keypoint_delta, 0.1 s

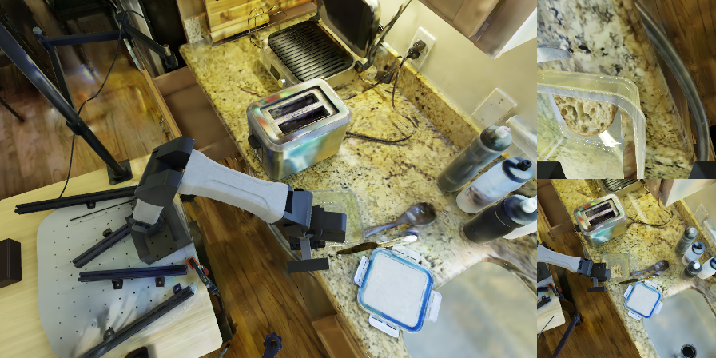R 100 740 282, 23 95 23, -97 24 -4, 33. Camera 826, 0 89 46, 100 0 0

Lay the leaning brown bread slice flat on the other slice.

R498502501496502498504499498
